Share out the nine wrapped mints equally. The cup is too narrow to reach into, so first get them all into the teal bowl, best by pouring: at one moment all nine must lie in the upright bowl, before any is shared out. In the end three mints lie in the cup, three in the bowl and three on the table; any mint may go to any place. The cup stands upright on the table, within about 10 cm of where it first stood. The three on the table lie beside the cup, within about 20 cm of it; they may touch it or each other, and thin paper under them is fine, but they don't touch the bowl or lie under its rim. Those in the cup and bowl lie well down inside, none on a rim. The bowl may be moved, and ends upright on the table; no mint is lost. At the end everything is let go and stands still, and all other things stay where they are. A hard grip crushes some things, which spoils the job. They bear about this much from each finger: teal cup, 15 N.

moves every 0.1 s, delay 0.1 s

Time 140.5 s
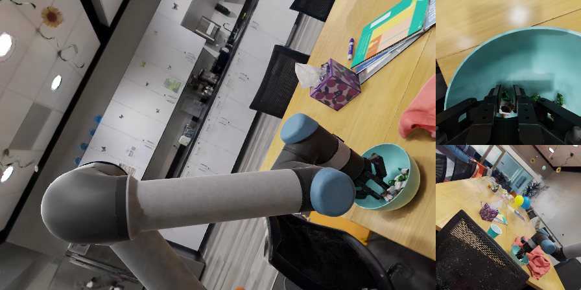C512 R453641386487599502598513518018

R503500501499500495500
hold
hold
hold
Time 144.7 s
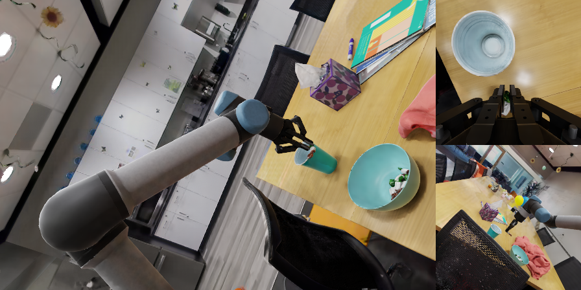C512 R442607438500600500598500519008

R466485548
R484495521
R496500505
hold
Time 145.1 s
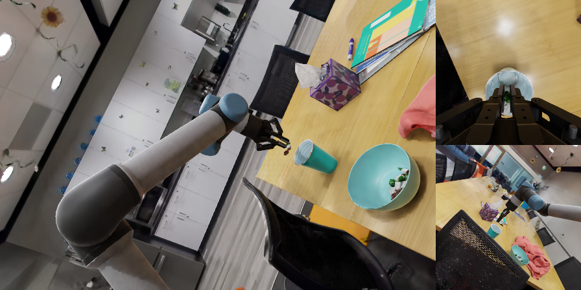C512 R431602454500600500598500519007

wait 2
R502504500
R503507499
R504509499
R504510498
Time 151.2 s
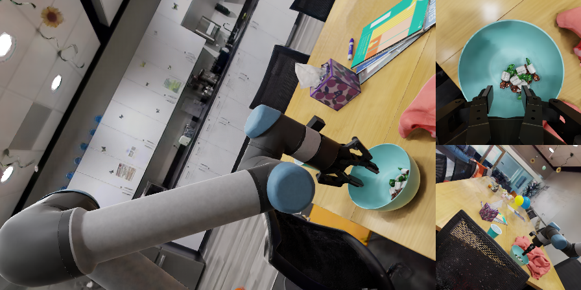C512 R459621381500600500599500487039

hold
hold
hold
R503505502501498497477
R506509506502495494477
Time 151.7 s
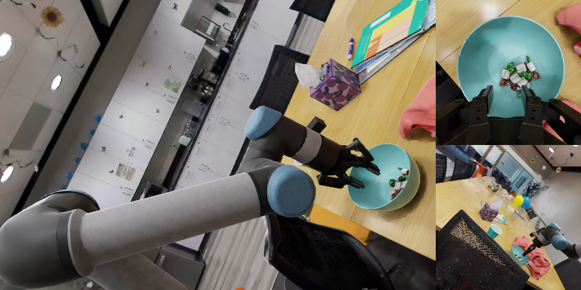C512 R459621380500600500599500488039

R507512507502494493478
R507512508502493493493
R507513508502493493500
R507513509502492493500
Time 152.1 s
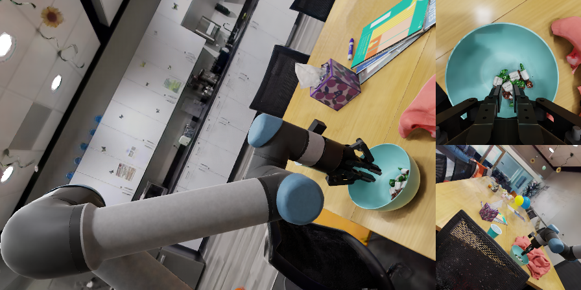C512 R462625383509600504599491495016

R506514508502492493500
R504510505502495496500
R504510505502495495500
R505511507502495495500
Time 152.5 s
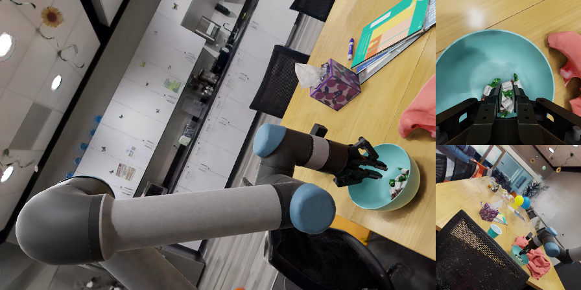C512 R465628386516598508599483502016

R506514509502493493500
R506514508502493494500
R505514506501495496500
R504516504500497498500
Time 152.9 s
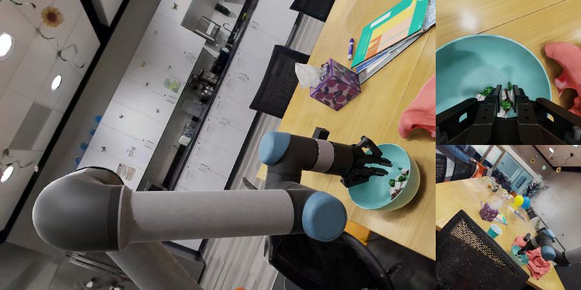C512 R467632388523596512597475509016

R502514503
R501512502
R501509502
R501509501
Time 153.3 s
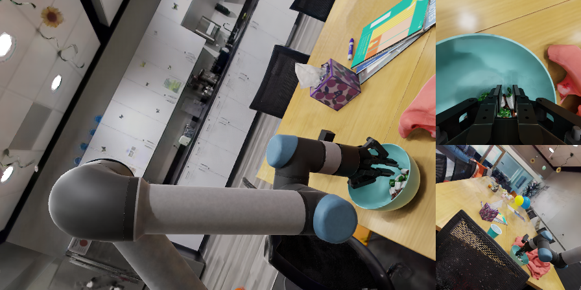C512 R468637389524596512596474511016

R502509501
R502509501
R502509502
R501506501
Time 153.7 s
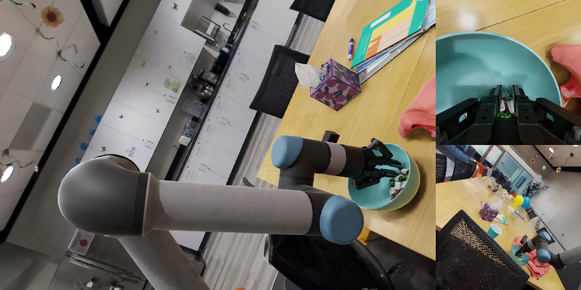C512 R469640390524596512596474511016

R501503501
hold
hold
R499501500500500500484
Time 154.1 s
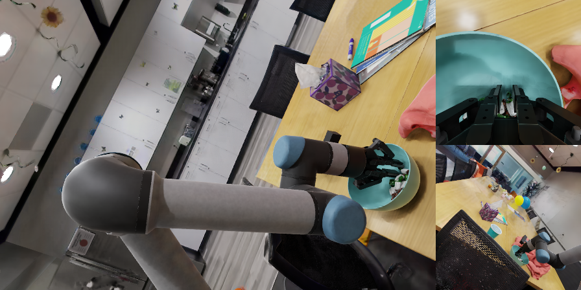C512 R469640390524596512596474511016

R499501500500500500484
R500501500500500500485
R500501500500500500494
R500501500500500500494
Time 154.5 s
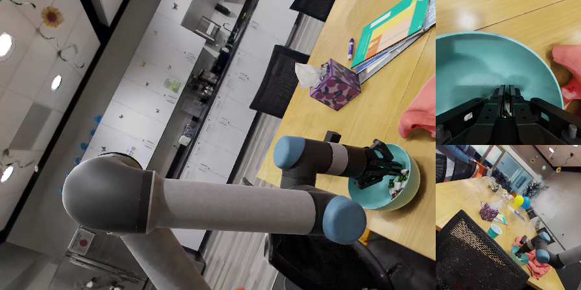C512 R469640390525596513596474511006

R499501500500500500494
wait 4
R498494499
R497488498
R496484498
R497485498
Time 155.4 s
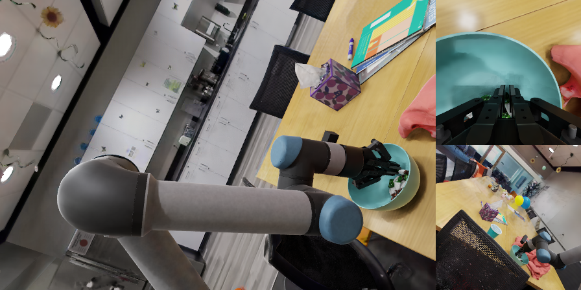C512 R468638390524596512596474511006

R497484498499500503494
R498483499498500505494
R499481499497500507494
R499481499497500506494
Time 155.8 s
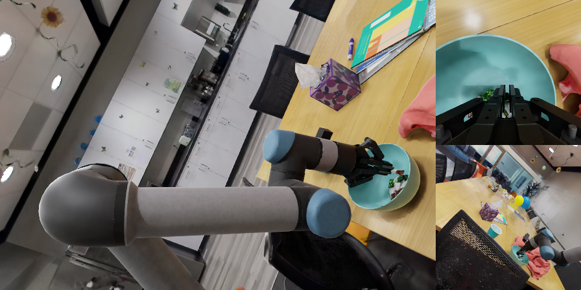C512 R467634389520598510597479511006

R500484500498500505494
R500484500497501506494
R501483500496501508494
R501479500495501509494
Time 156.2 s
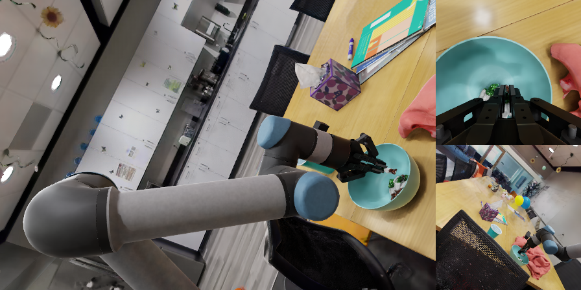C512 R466629388511599506599488512006

R501485500498500505494
R501487500498500504494
R501488500498500505494
R502489501498500504494
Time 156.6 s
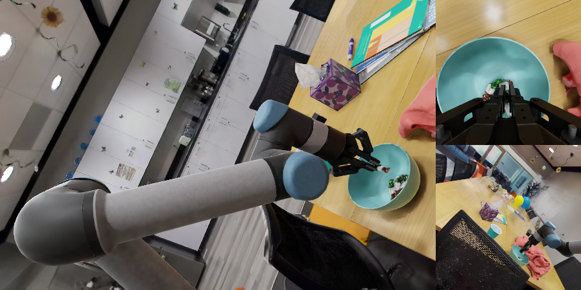C512 R465624388502600501599498512006

R502493501
R502496501
R502496501
R502497501
R502497501
R502498500
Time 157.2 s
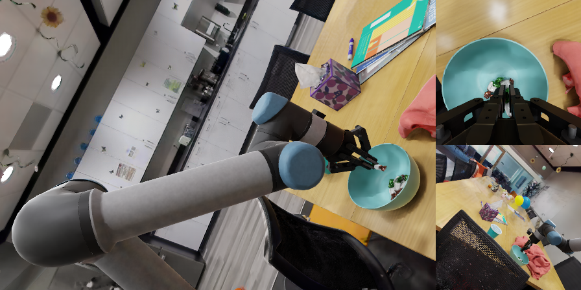C512 R465623388500600500599500512006

R501498500
hold
hold
hold
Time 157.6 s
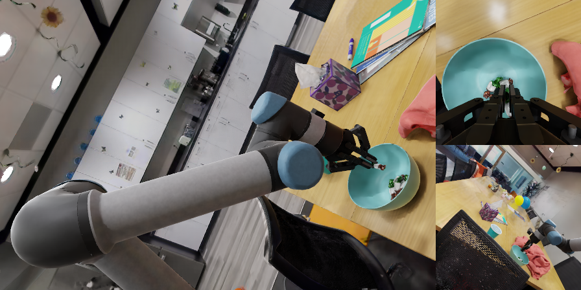C512 R466622388500600500599500512006

hold
R495498510
R482492536
R463484566
R447479583
R442480578
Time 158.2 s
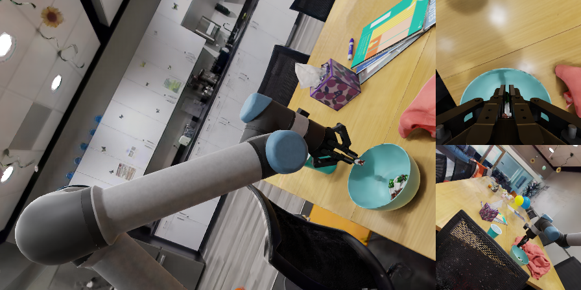C512 R457618403500600500599500512006

R454486554
R476495525
R493501506
R499502500
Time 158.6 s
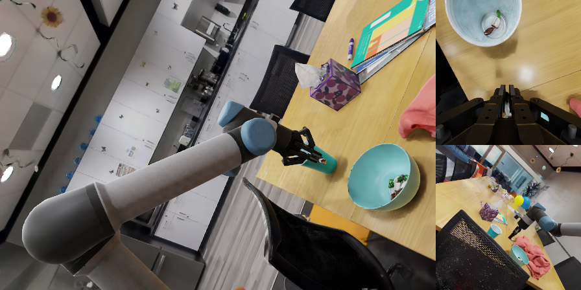C512 R443613421500600500599500512005

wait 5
R500507500
R500513500
R500517500
R500517499
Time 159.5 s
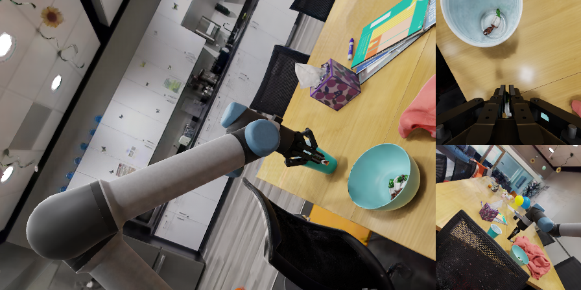C512 R443616421500600500599500512005

R499516499
R499517499
R499517499
R500518499
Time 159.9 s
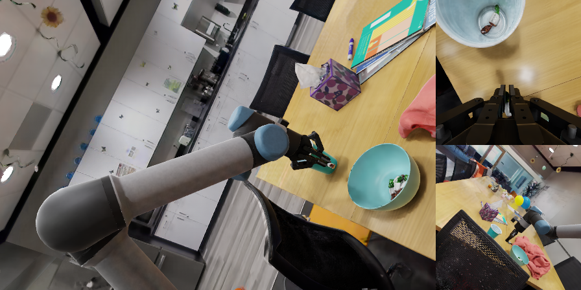C512 R443621421500600500599500512005

R500517499
R500518499
R499518499
R499518499
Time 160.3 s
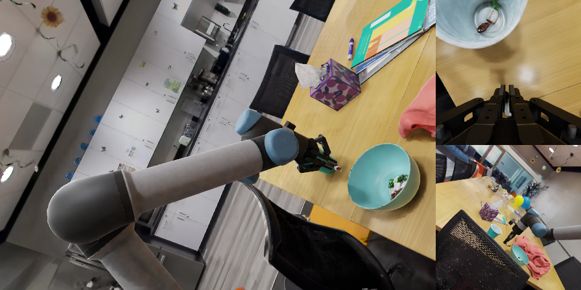C512 R443627421500600500599500512005

R499514499
R499514499
R499515499
R499518499
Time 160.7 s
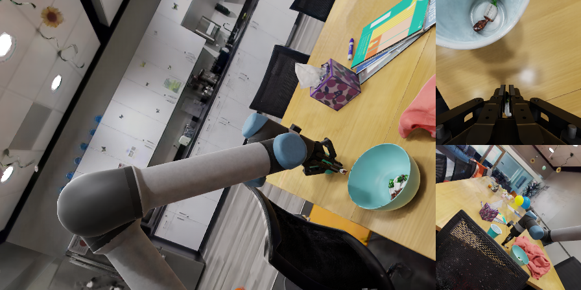C512 R443632421500600500599500512005

R499517499
R499514499
R499511499
R499509499
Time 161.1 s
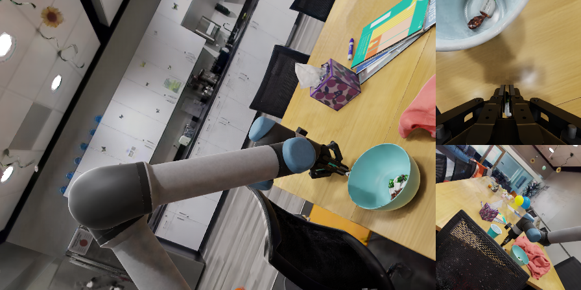C512 R443638421500600500599500512005

R499509498
R499506499
R499503499
R500501499500500500521
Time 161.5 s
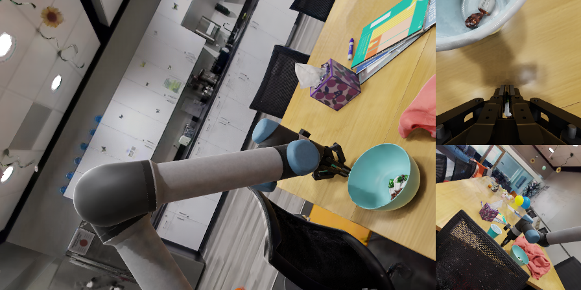C512 R443640421500600500599500512005

R500501499500500500521
R500501499500500500521
R500501499500500500510
hold
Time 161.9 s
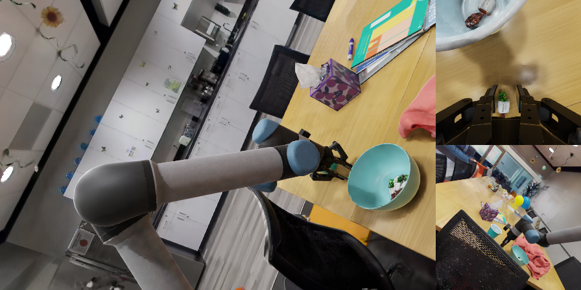C512 R443640421500600500599500512026

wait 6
R500494500
R500488500
R500483500
R501486501
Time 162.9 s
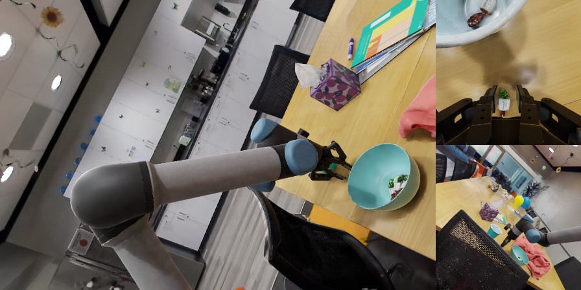C512 R443638420500600500599500512026

R501487501500496500513
R501487501500492500513
R501483501500486500512
R502481502501484500500
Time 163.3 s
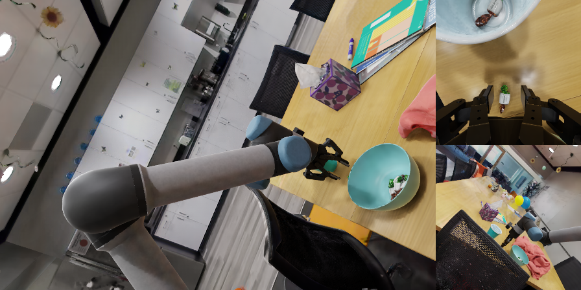C512 R442634420500600499598501518038

R502484502501487500500
R502484502501488499500
R501483501500487499500
R501486502500489499500
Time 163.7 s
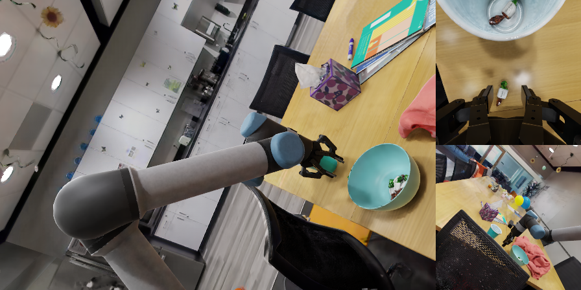C512 R443630420500600500594501535039

R501489502500492500500
R501490502501493500500
R500491502501494500500
R500494502
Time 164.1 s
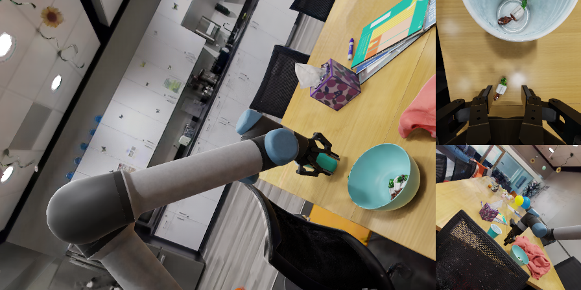C512 R443626420499600500589501545039

R500497501
R500497501
R500497501
R500498501
hold
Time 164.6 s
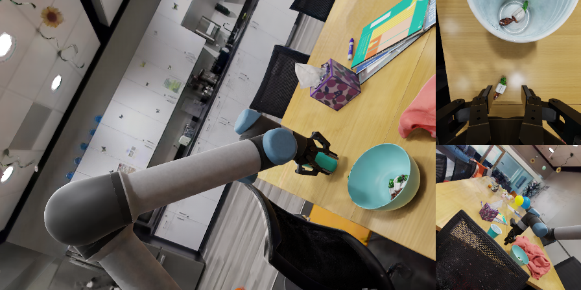C512 R443625420500600500589500546039

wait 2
R508498489
R527495459
R546491422
R552490398
